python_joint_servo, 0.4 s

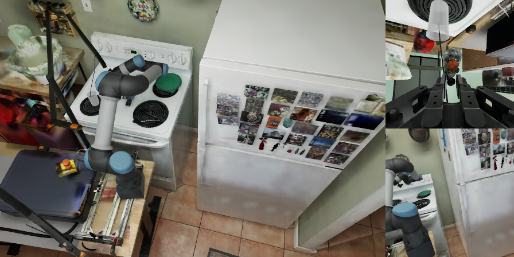R joints -107 -40 67 -250 37 218, -167 576 237, -90 -17 -41, 19 -98 1, 15. Camera 326 -713 1481, 4 58 -81, 100 -6 0
arm.servo_j([-1.876, -0.699, 1.165, -4.362, 0.638, 3.797])
arm.gripper.move(0.015)

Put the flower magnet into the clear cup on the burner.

arm.servo_j([-1.700, -0.515, 0.966, -4.338, 0.578, 3.801])
arm.gripper.move(0.000)
